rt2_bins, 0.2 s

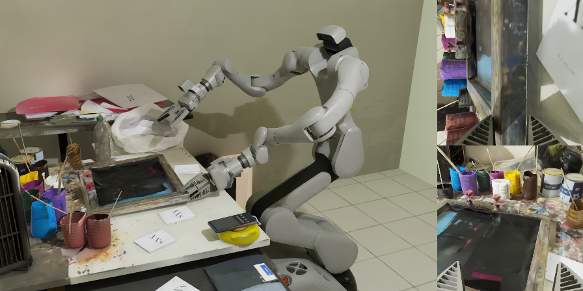R 506 -259 215, 81 23 -54, 27 -96 0, 103. L 529 119 38, 92 0 -40, -40 0 -92, 35. Base. Camera 974 1637 812, -33 -88 -34, -93 36 0

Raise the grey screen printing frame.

0 128 128 128 128 128 128 33 127 127 131 127 128 127 154 128 128 128
